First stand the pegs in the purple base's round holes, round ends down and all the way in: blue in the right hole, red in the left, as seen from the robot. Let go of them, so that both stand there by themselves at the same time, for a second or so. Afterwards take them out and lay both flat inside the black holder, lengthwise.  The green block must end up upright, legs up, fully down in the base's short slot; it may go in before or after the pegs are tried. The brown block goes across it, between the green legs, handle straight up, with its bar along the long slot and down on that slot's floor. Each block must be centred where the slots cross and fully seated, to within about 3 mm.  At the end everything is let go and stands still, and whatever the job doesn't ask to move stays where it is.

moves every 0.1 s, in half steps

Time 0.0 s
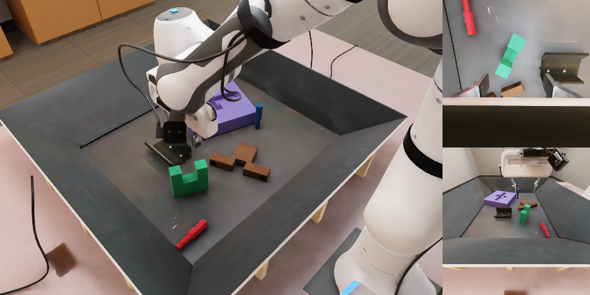C546 R478655406500600497429502571080e562536351

R500494500500506500472
R500490497500512500472
R501492493501520499485
R501498487501526499500
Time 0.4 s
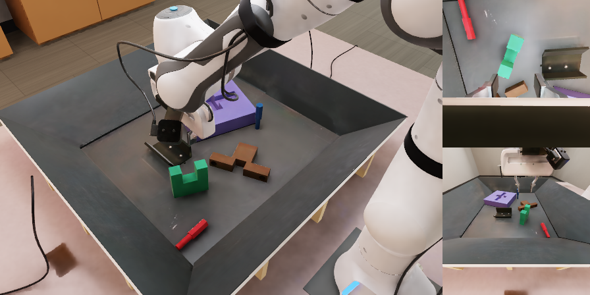C546 R478654406500600497438502578052e562536351

R502522483503530500500
R502538483504534501500
R503554486503528500500
R500552492503520500500
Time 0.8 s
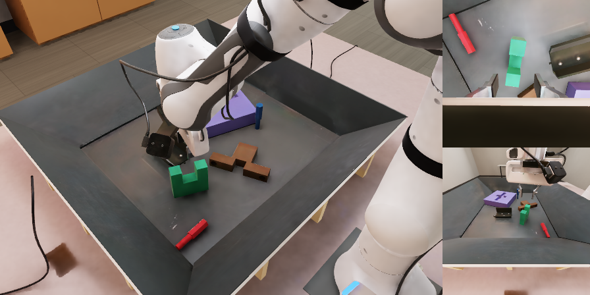C546 R479663402500600499456501590052e560537352

R498542496503518500500
R500530497503514500500
R498524496500508500500
R499522501501506501500
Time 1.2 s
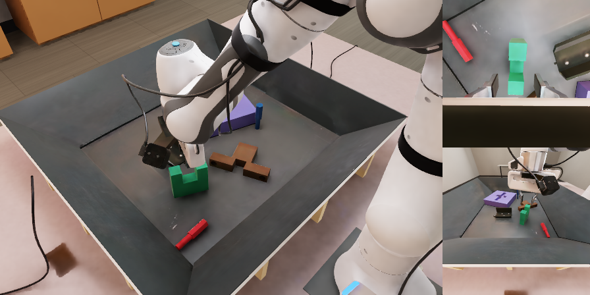C546 R479669401500600499464501593052e557539355

R500520503
R500516500501504501500
R499512499
R500514500500504500500
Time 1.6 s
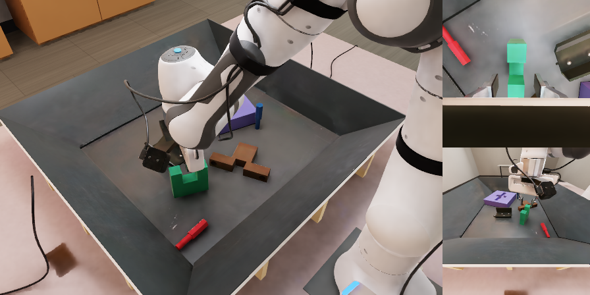C546 R479672401500600499467500594052e556540357

R500516500
R499510501
R497502500
hold
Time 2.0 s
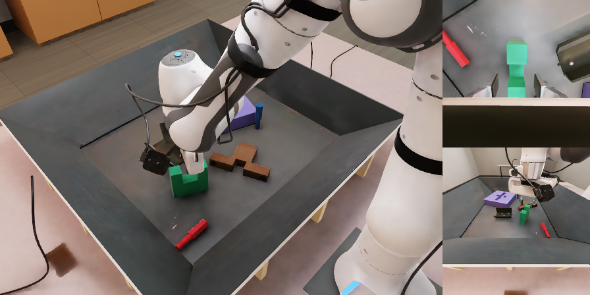C546 R479674401500600499468501595052e555540358

hold
hold
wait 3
R501516501
R501534501
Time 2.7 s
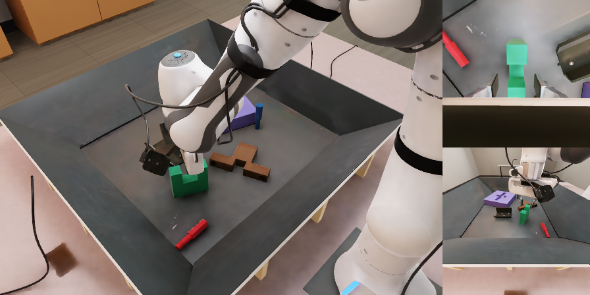C546 R479675401500600500468500595052e554541358

R500558500
R497566500
R497560503
R497552503
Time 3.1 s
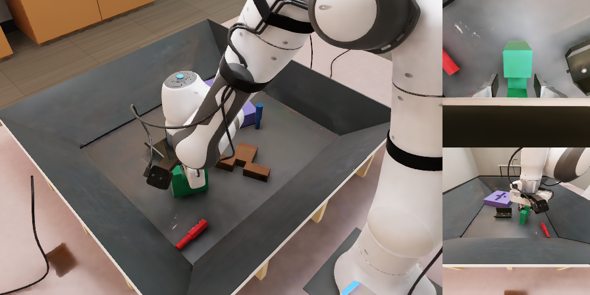C546 R479688401500600499468501595052e547546364

R497534503
R497524500
R499508501
hold
